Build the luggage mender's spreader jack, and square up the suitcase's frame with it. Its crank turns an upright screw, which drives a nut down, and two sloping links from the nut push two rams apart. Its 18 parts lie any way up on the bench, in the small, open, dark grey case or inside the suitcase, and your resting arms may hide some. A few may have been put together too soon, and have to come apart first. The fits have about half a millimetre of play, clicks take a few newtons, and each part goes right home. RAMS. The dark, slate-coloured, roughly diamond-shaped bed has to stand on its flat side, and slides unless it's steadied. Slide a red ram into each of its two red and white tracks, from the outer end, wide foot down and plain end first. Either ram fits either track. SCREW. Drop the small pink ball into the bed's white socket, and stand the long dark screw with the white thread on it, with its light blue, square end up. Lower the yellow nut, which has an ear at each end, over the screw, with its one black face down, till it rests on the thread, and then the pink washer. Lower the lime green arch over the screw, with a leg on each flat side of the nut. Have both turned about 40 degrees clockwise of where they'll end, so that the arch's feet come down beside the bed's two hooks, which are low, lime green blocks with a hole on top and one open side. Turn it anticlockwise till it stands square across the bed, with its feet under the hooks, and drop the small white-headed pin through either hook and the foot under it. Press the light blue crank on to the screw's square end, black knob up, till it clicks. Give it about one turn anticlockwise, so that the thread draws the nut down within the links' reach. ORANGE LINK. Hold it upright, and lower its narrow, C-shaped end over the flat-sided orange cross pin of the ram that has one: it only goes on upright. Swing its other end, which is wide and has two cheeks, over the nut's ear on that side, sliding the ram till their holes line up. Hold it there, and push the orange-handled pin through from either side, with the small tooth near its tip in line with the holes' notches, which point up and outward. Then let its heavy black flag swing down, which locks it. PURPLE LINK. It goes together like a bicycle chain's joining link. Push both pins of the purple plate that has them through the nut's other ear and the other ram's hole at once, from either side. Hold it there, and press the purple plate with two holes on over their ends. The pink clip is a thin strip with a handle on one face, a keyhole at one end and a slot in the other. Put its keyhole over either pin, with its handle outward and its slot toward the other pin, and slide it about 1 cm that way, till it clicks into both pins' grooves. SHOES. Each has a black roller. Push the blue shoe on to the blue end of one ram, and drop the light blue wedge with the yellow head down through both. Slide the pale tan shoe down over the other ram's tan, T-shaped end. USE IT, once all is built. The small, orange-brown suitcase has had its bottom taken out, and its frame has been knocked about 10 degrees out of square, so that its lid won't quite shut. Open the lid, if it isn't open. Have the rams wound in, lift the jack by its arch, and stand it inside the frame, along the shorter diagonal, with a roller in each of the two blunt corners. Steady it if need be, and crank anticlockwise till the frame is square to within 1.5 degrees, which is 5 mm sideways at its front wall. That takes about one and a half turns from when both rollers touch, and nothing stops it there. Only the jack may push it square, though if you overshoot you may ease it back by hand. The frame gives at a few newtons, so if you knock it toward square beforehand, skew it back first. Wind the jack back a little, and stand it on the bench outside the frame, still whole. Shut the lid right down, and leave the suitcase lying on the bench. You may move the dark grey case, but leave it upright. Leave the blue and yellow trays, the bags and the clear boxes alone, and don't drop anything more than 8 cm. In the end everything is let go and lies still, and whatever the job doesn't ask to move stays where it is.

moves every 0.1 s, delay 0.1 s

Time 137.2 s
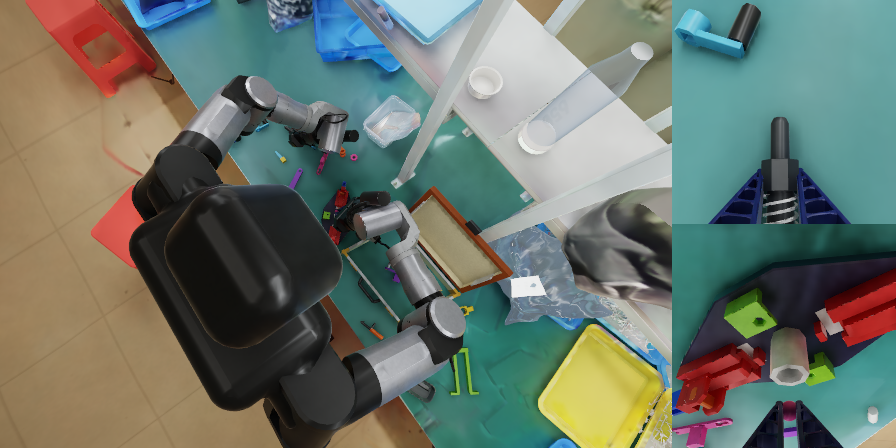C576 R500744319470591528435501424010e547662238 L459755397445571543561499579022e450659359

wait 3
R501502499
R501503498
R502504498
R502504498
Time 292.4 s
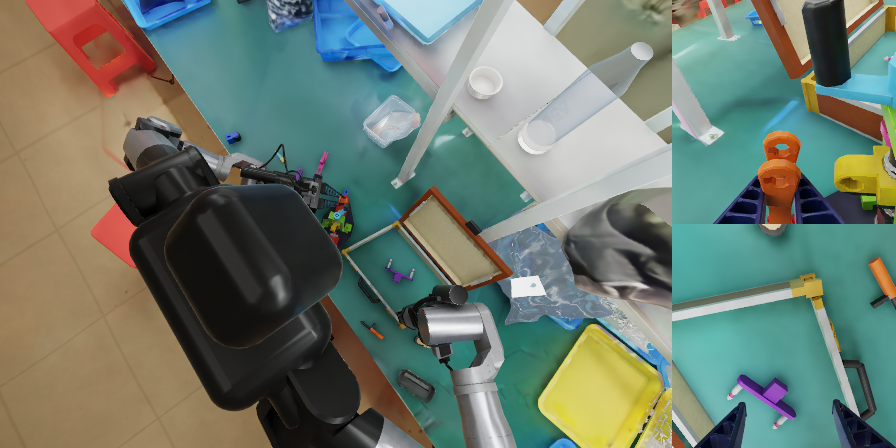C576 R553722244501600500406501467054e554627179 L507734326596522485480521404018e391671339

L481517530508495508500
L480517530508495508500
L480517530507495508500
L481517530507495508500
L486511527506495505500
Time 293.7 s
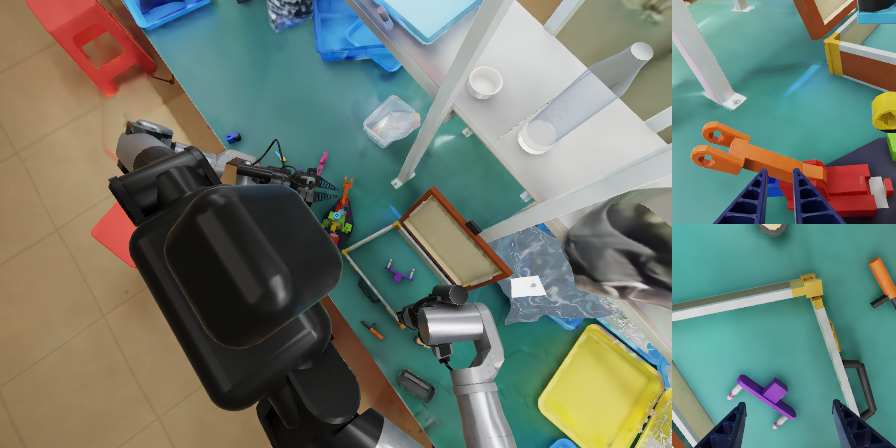C576 R553722244501600500406501467054e554627179 L502739334595529491483527405018e387670337

hold
L500500500500500500483
L500500500500500500483
L500500500500500500493
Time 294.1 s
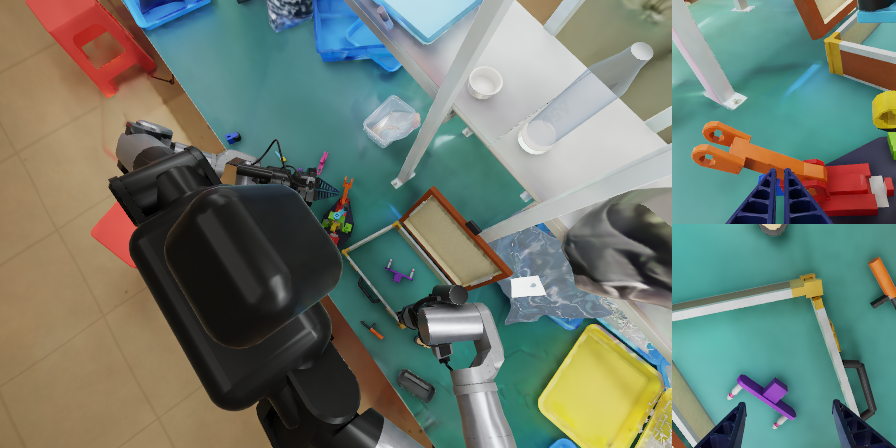C576 R553722244501600500406501467054e554627179 L502739334595529491483527405000e387670337

hold
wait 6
L496499501495500502528
L493499502491501503528
L497499503487502504521
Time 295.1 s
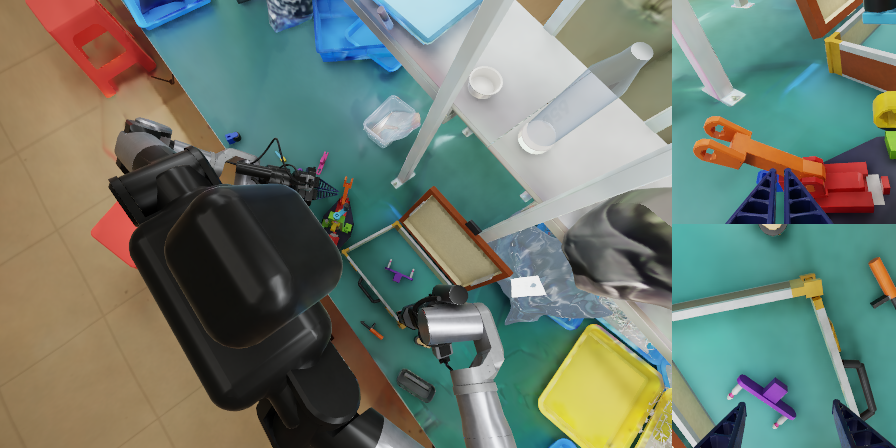C576 R553722244501600500406501467054e554627179 L501739334595531489483519403024e388668340

L501500503484502504500
L503501503485503504500
L502502503485503505500
L502502504484503505500
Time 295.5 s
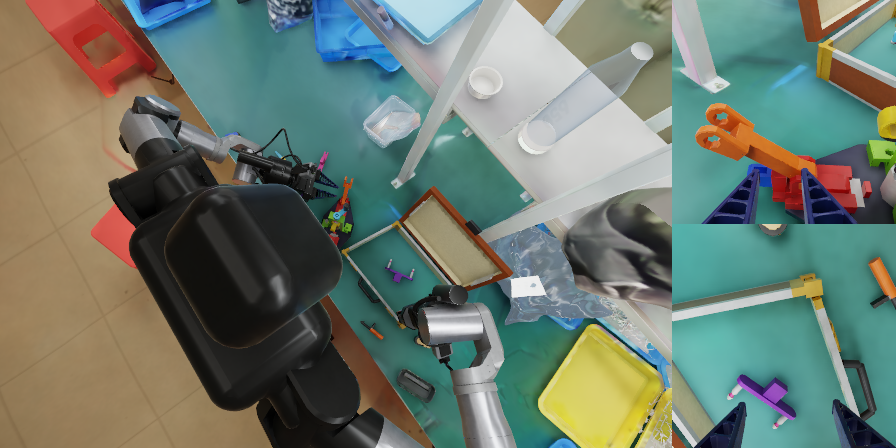C576 R553722244501600500406501467054e554627179 L501739335592533479480494402028e395662350

L502502504484503505500
L501502504485503505500
L501501505485502505500
L502502505484502505500
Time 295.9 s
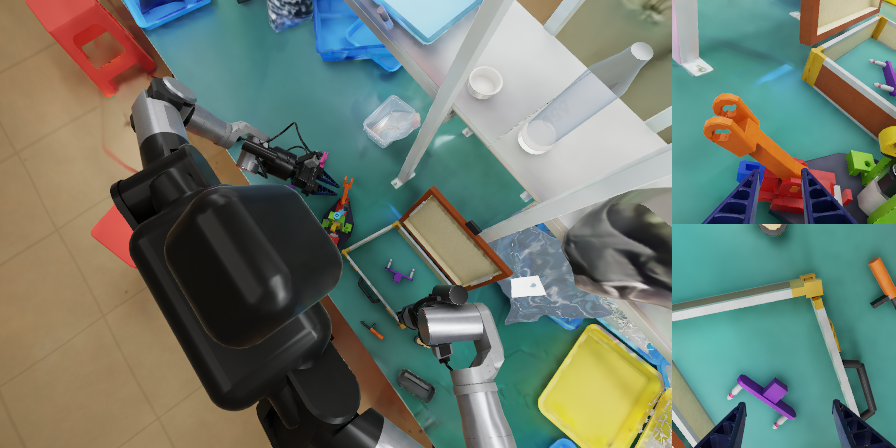C576 R553722244501600500406501467054e554627179 L502739336589533468478468408028e404658358

L502502505484503504500
L502502505485503504500
L501503506485502505500
L502502505484502505500
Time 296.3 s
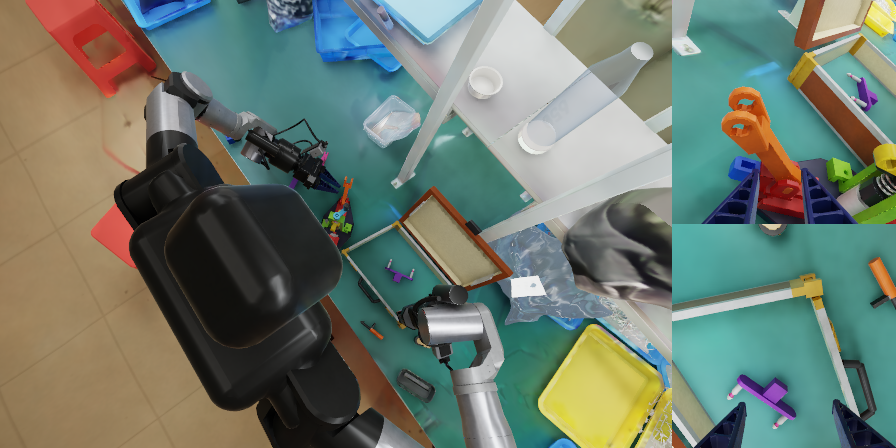C576 R553722244501600500406501467054e554627179 L503739337586529457479445419028e412659360

L502502505485502505500
L502502506485502505500
L501502506484502504500
L501502505492502502500
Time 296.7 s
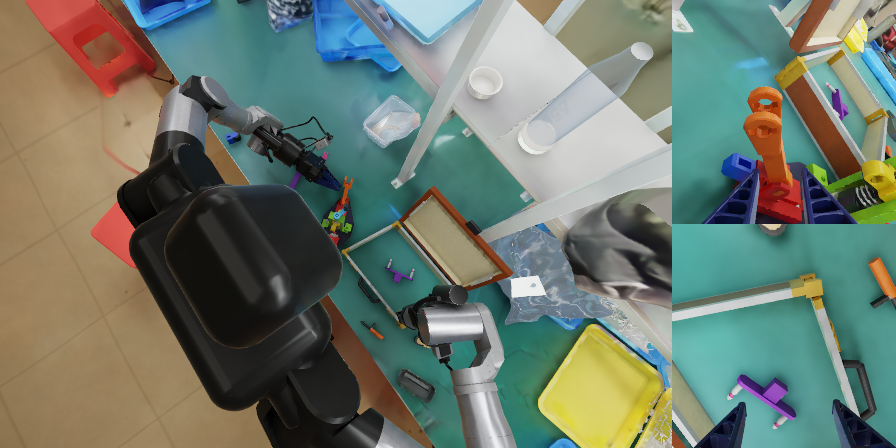C576 R553722244501600500406501467054e554627179 L503740338583523448481425437028e419662360

L500502504
hold
hold
hold
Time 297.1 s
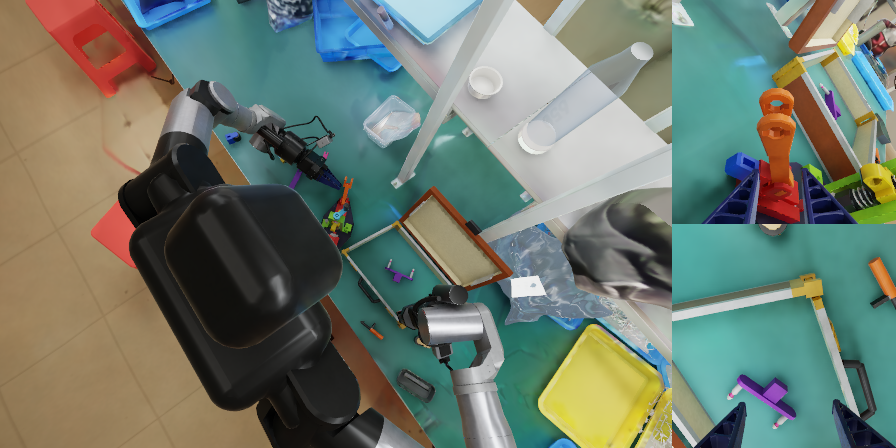C576 R553722244501600500406501467054e554627179 L503740339582523447481425437028e422664360

L504501498
L508502497
L509502495
L505501498
L504501498
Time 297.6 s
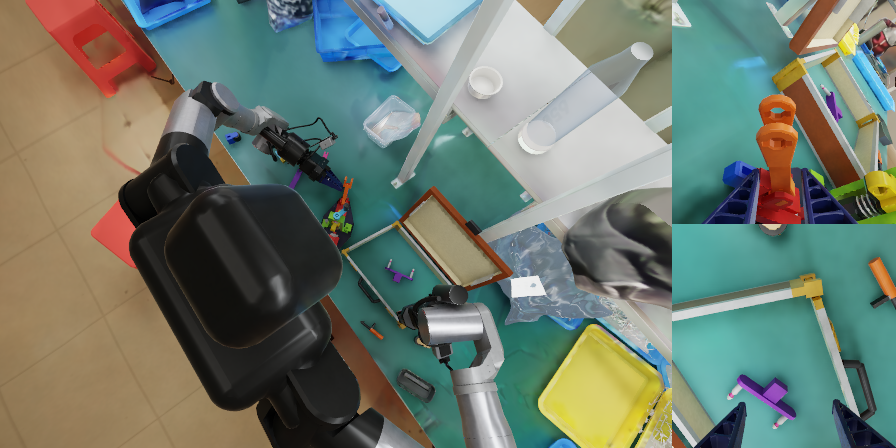C576 R553722244501600500406501467054e554627179 L506741338582523447481425437028e424665359

L505501498
L506501498500499500500
L506501499
L506500497
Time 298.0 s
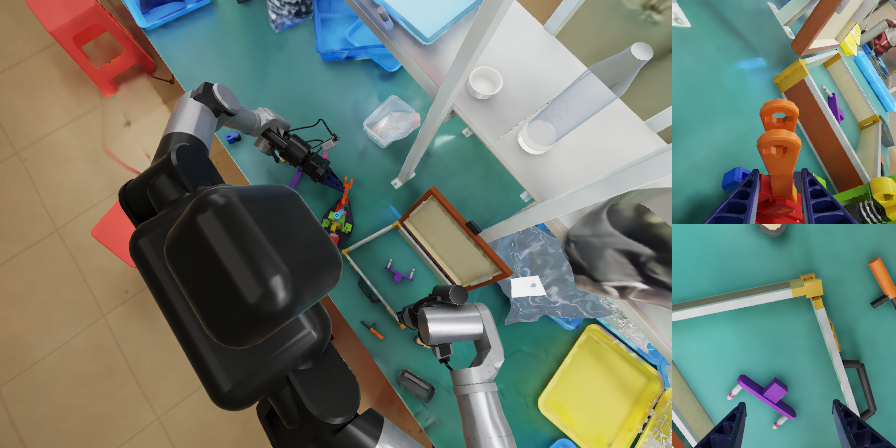C576 R553722244501600500406501467054e554627179 L507742337582523448482424437028e424665359

L505501498
L504500499500499500472
L502499500500499500472
L501499500500500499485
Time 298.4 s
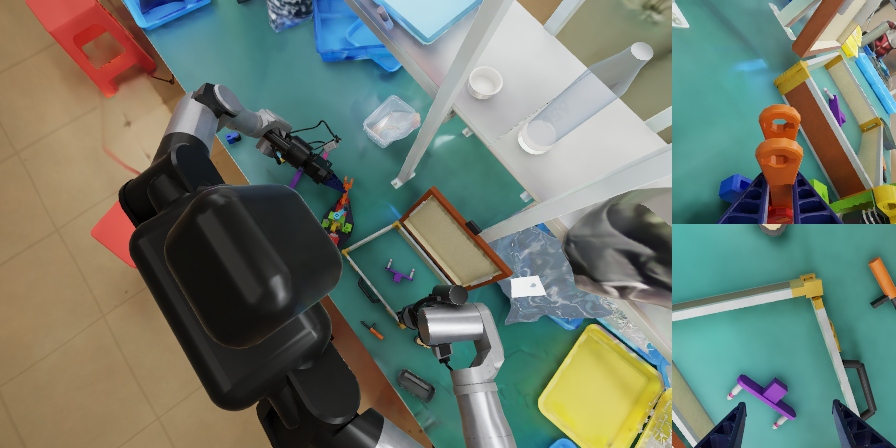C576 R553722244501600500406501467054e554627179 L509742336582524448482424437014e425666359

L501499501500500499488
L501499500500500500488
L500499500500500500488
hold
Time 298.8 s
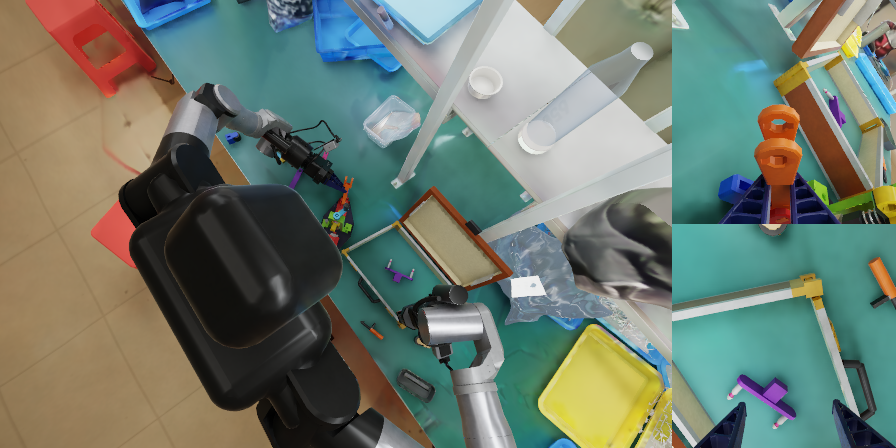C576 R553722244501600500406501467054e554627179 L509742336582524448482425437013e424665359

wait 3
L500498498508500498490
L499496496516500495490
L498495493518500495490
L497496491517500495490
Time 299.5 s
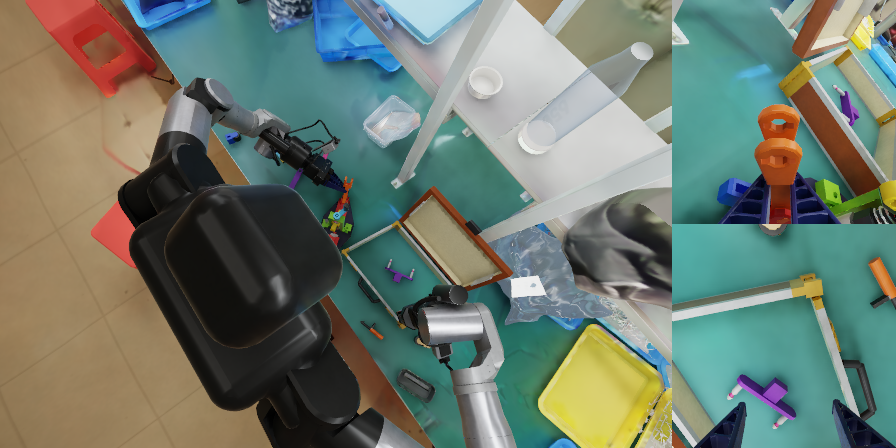C576 R553722244501600500406501467054e554627179 L509741336584528453478439424014e419662360

L497496491517500495490
L497497491518500496490
L497497491518500496490
L497497491517500495490
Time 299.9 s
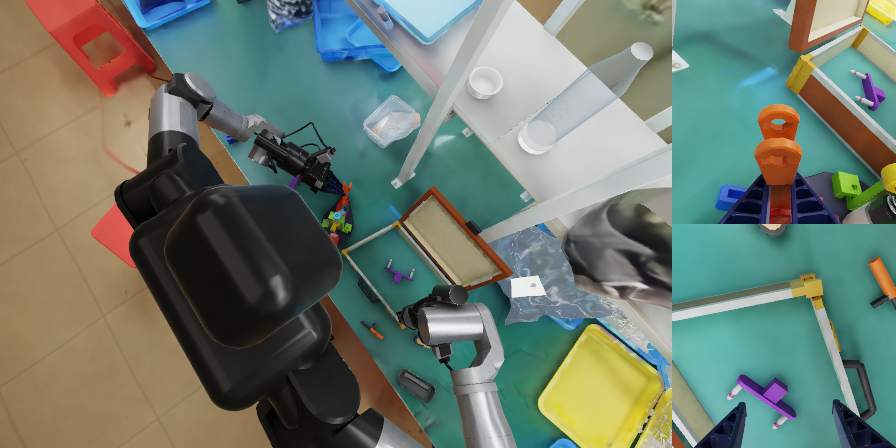C576 R553722244501600500406501467054e554627179 L508739333586533462474465410014e410659359

L497498491517499495490
L497499492518499496490
L497499491517500496490
L497499492517500495490
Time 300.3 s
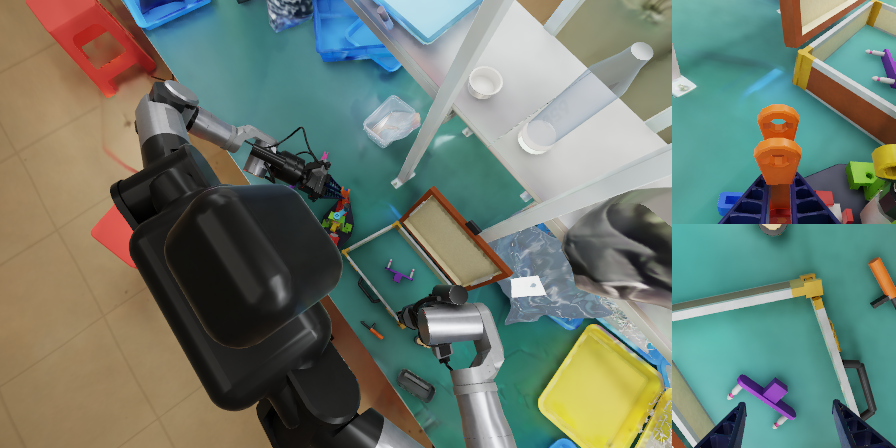C576 R553722244501600500406501467054e554627179 L507738330589536471472492404014e401662354

L497500495510499497490
L498501495508499498490
L498501496512500497490
L497501494511500497490
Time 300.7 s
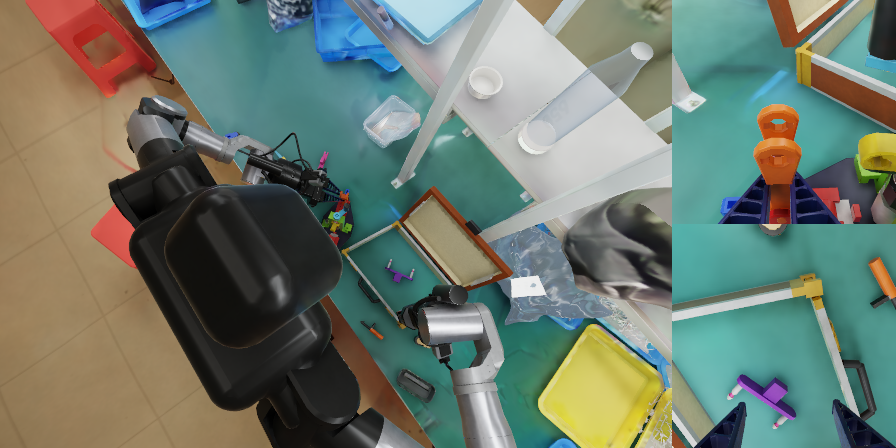C576 R553722244501600500406501467054e554627179 L507738328591536477472511405014e394666347

L498502495510499497490
L498502495511499497490
L497502495512500498490
L498502497507500499490
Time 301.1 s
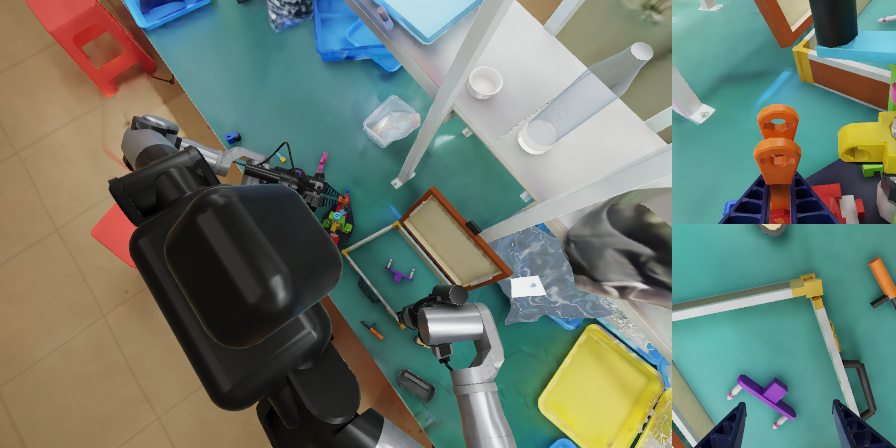C576 R553722244501600500406501467054e554627179 L506739326592534484473528408014e390671339

L499501498
hold
L499502499
hold
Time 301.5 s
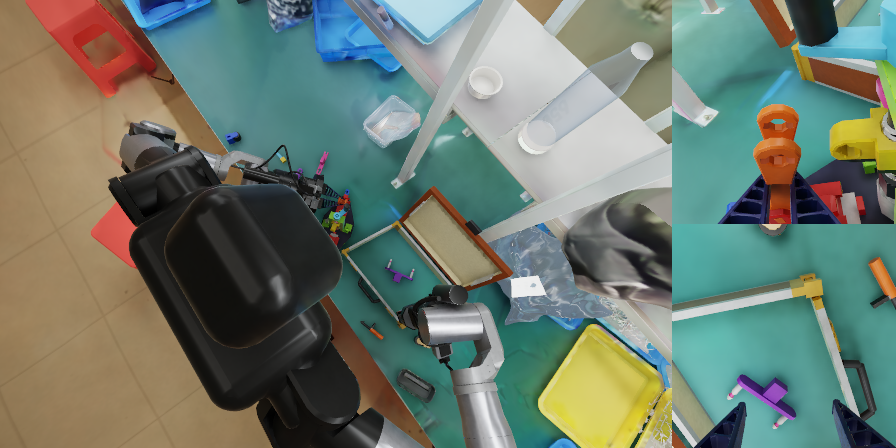C576 R553722244501600500406501467054e554627179 L506739326593534484474530408014e389672337

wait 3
R500500500500500500460
R500500500500500500460
R500500500500500500467
R500500500500500500486
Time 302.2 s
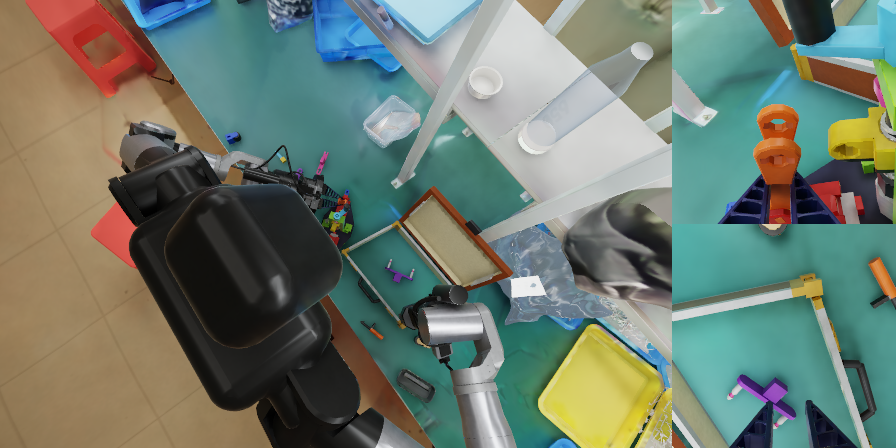C576 R553722244501600500406501467012e554627179 L506739326593534484474529408014e389672337

hold
hold
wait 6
R496501508502498501500e502502503
R485503528505492504500e507510515
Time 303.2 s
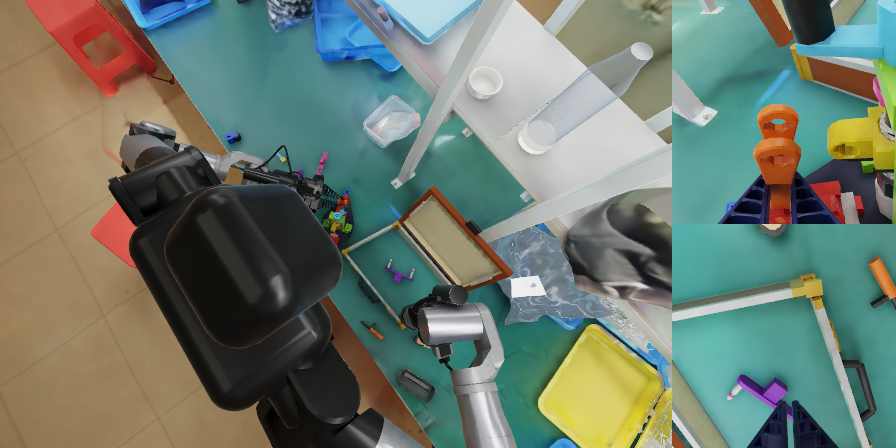C576 R552722245500600501406501466006e556629182 L506739326593534484474529408014e389672337

R470505553509484507500e513518531
R457504571512477509500e516521546
R447501577513473510500e515519556
R443498573513472508500e510514561
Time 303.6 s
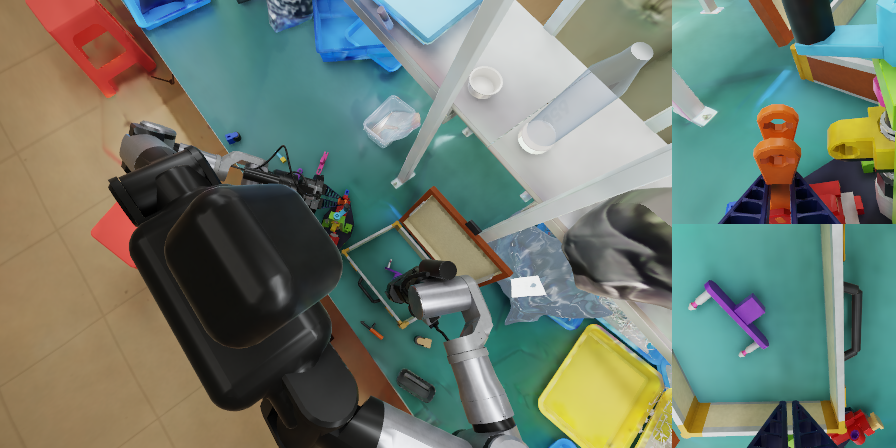C576 R535723272485598515421497439006e560635196 L506739326593534484473529408014e389672337

R446497560511474506500e505509558
R455497543507479504500e501504549
R473498525504487501500e499501532
R490500510502495500500e499500513
